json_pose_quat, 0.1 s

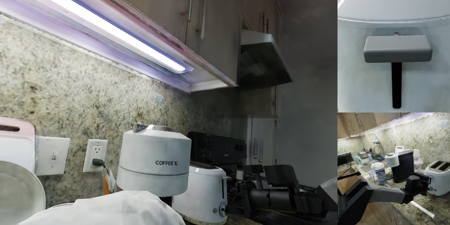R 648 -51 70, 96 -7 -27, -8 -100 -1, 0. Camera 398 542 295, 70 -70 15, -71 -69 11
{"arm": {"position": [0.648, -0.051, 0.070], "rotation": [0.020, 0.796, -0.035, 0.604], "gripper": 0.000}}

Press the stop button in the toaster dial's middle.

{"arm": {"position": [0.629, -0.056, 0.095], "rotation": [0.024, 0.789, -0.032, 0.613]}}
